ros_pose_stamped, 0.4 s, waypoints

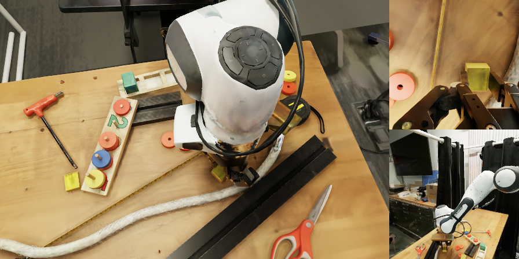R 663 149 21, 0 0 -100, 73 68 -1, 27. Camera 869 92 601, -46 0 -89, 0 100 0
pose: {position: {x: 0.6634, y: 0.1487, z: 0.0210}, orientation: {x: -0.401, y: -0.916, z: 0.003, w: 0.001}}
gripper: {position: 0.0271}

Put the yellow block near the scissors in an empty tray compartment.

pose: {position: {x: 0.6503, y: 0.1452, z: 0.0689}, orientation: {x: -0.427, y: -0.904, z: 0.002, w: 0.000}}
gripper: {position: 0.0003}
